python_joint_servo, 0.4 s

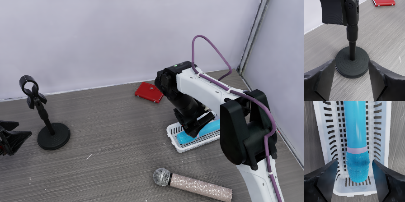R joints 16 135 118 -80 31 101, 431 -232 63, 4 -52 -85, -99 -13 4, 56. L joints 16 110 54 45 61 10, 472 293 141, 70 -70 -10, -71 -71 1, 56. Camera -41 5 741, 67 -14 -73, -20 -98 1
right.servo_j([0.288, 2.363, 2.056, -1.404, 0.541, 1.766])
right.gripper.move(0.056)
left.servo_j([0.283, 1.922, 0.943, 0.779, 1.066, 0.170])
left.gripper.move(0.056)

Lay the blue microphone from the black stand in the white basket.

right.servo_j([0.225, 2.276, 2.033, -1.063, 0.393, 1.129])
right.gripper.move(0.065)
